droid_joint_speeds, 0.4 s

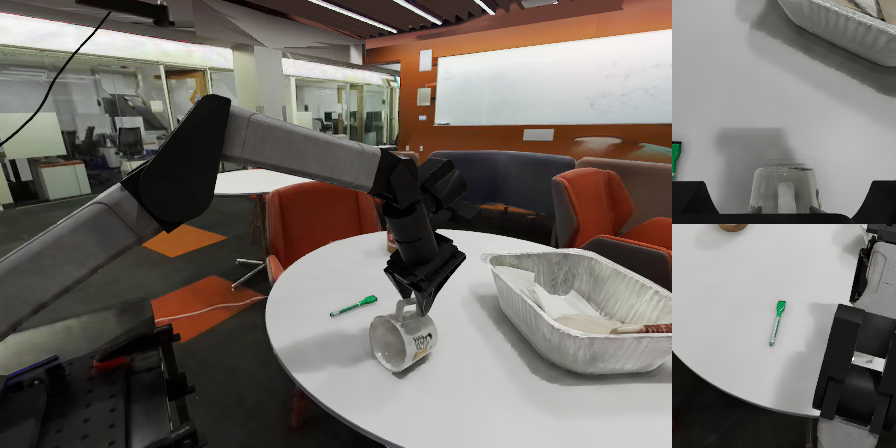R joints -8 151 133 -43 -10 -4, 580 -52 108, 50 10 -86, 1 -99 -11, 41. Camera 204 -413 419, 50 81 -31, 84 -53 -3

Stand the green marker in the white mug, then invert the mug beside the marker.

[-0.01, -0.02, -0.05, 0.04, -0.02, -0.01, 0.43]
